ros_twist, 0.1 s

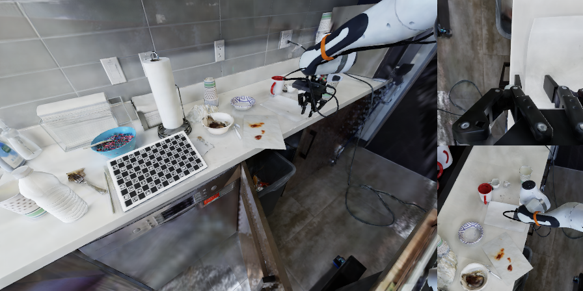R 640 -288 21, -3 0 -100, 100 4 -2, 38. Camera 243 468 451, 67 -37 -65, -52 -85 -5

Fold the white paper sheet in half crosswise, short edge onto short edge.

twist: {linear: {x: 0.000, y: -0.002, z: -0.020}, angular: {x: 0.03, y: 0.02, z: 0.04}}
gripper: {position: 0.039}
